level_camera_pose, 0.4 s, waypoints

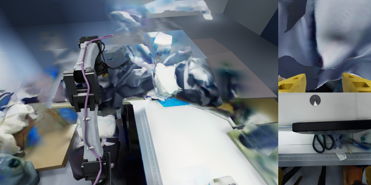R 169 380 -173, 46 88 9, 16 2 -99, 93. L -226 530 607, -12 97 20, 76 -4 64, 38. Camera 701, 0 73 68, 100 0 0
R542595207546588509516502401093 L443632402488597520576496564038

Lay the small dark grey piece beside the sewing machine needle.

L446639389479598495583520553038
